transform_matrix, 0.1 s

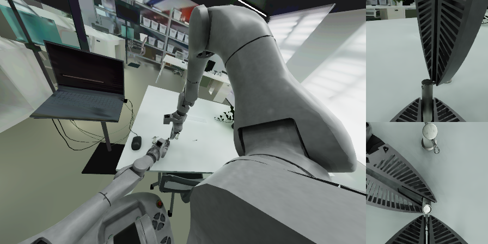R 425 -385 73, 0 0 -100, 92 -40 0, 3. L 431 -363 27, 50 -79 -36, -85 -53 0, 12. Base. Head -38 45. Camera 51 -15 659, 53 -59 -61, -53 -79 31
right matrix: 0.401 0.916 -0.001 0.425 0.916 -0.401 0.002 -0.385 0.001 -0.002 -1.000 0.073; gripper: 0.003
left matrix: 0.194 -0.845 0.498 0.431 -0.304 -0.534 -0.789 -0.363 0.933 0.001 -0.361 0.027; gripper: 0.012
base: 0.000 0.000 0.000
head: -0.661 0.791

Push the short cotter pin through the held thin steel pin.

right matrix: 0.403 0.915 -0.001 0.424 0.915 -0.403 0.002 -0.388 0.002 -0.002 -1.000 0.073; gripper: 0.012
left matrix: 0.194 -0.845 0.498 0.431 -0.303 -0.535 -0.789 -0.363 0.933 0.002 -0.360 0.027; gripper: 0.000
